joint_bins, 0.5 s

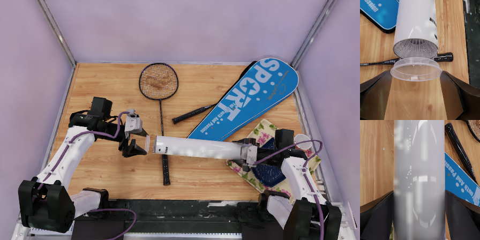R joints -9 58 26 -40 -68 -100, 204 -196 116, 29 89 -36, 88 -9 47, 64. L joints -8 68 53 -57 63 70, 201 139 190, 2 -90 -44, -100 -3 2, 65. Camera -162 14 982, 50 0 -86, 1 -100 1

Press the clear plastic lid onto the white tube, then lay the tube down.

128 128 128 128 128 128 126 121 128 125 140 127 116 141
